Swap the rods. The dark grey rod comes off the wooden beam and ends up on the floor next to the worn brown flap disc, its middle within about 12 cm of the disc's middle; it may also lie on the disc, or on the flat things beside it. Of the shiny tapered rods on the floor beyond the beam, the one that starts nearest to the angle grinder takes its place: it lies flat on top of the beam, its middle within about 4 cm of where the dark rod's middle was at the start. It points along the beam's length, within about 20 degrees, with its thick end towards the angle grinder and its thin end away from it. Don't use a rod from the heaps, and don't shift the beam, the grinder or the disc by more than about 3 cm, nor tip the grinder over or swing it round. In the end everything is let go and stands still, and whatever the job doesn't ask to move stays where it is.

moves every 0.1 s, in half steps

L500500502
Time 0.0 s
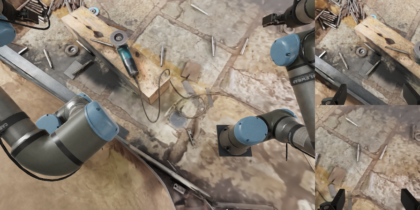C570 R614673398501588548600499499088 L372674400502588547600500497088

L499504506500496498500
L500508514497492494500
L500514520494488491500
L501520528492486487500
L502524534492482487500
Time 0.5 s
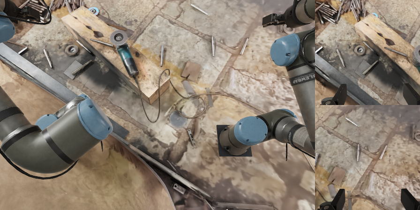C570 R614673398501588548600499499088 L373677405504590544600493505088

L505528542491480485500
L508534547489476484500
L511540553487474482500
L516548558485470482500
L521552561485468484500
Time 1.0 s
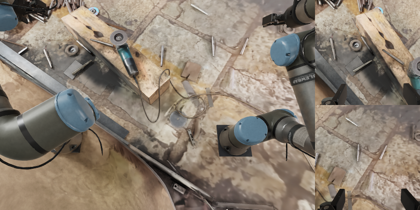C570 R614673398501588548600499499088 L375687416508593536595482527088

L528560564483466485500
L534564565481466487500
L540572566480464487500
L546576567480464489500
L552582564480462491500
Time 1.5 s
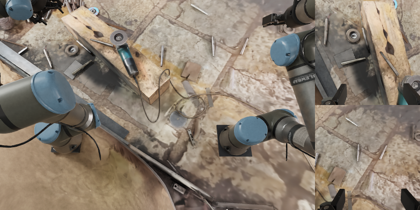C570 R614673398501588548600499499088 L384703431509597524581479555088

L559584561481462493500
L565588556481462495500
L568590551483464497500
L569590547484466499500
L570590540484466501500
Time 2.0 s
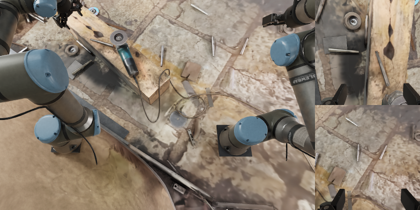C570 R614673398501588548600499499088 L397721442508599513562485577088

L571588534484468503500
L570584526487470504500
L565578521489472504500
L560572518491474506500
L553566513493478505500
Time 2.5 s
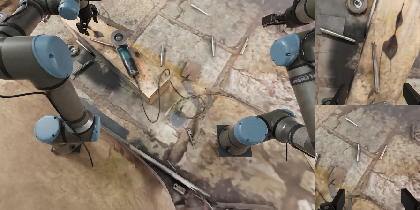C570 R614673398501588548600499499088 L413741448503600503542496591088

L546556510493482505500
L538546506494486503500
L529532505496488503500
L517520503498494502500
L506510501
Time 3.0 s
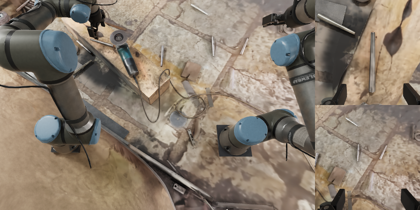C570 R614673398501588548600499499088 L421751449500600499532501595088

hold
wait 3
L500504502
L498510502
L496520501
L494528501
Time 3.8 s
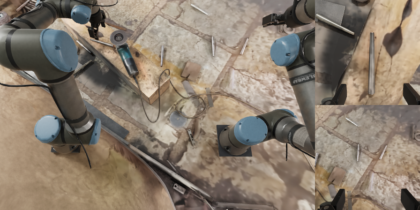C570 R614673398501588548600499499088 L421753450500600499532501595088

L492532501
L492534501500502500500
L492534499
L492534501
L494532501
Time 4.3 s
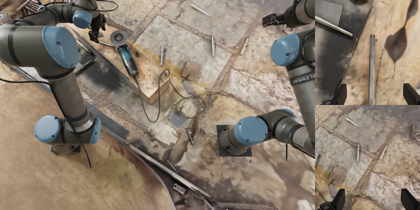C570 R614673398501588548600499499088 L419759450500600500533501594088

L494532501500502500500
L496534499
L496534499
L498534498
L498532500
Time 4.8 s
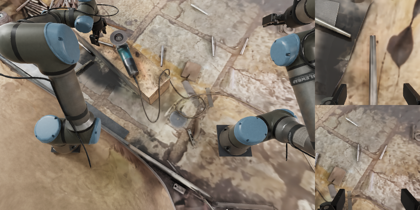C570 R614673398501588548600499499088 L419767450500600500534500594088

L498522500
L498518500
L500516498
L500520498
L500516498
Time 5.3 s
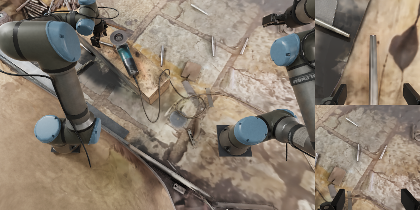C570 R614673398501588548600499499088 L419772450500600500534500594088

L498510498
L498504498
hold
hold
L500502500500500500460
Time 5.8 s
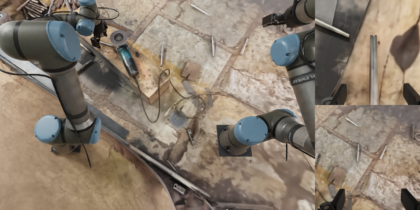C570 R614673398501588548600499499088 L419772450500600500534500594087

L500502500500500500460
L500502500500500500460
L500500498500500500460
L500500500500500500460
L500500500500500500460
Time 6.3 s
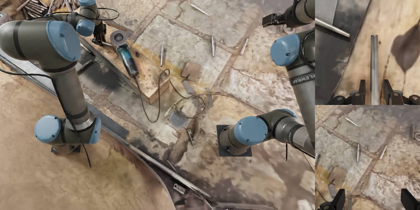C570 R614673398501588548600499499088 L419773450500600500534501594024

L500498502500500500469
L500498500500500500484
L500498502500500500485
L500500500500500500485
L500500500500500500485
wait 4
L500494500
L500488500
L498478500
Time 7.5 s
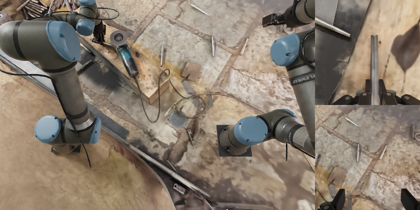C570 R614673398501588548600499499088 L419772450500600499534501594015

L497472505
L493468505
L489468508
L483470507
L481474509
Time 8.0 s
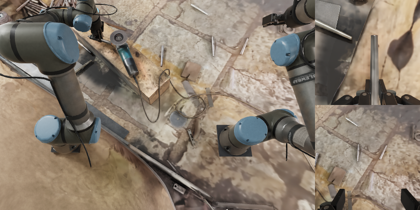C570 R614673398501588548600499499088 L416766451500600499534501594015

L487482506
L495490505
L500496502
L500496502
L500496502
hold
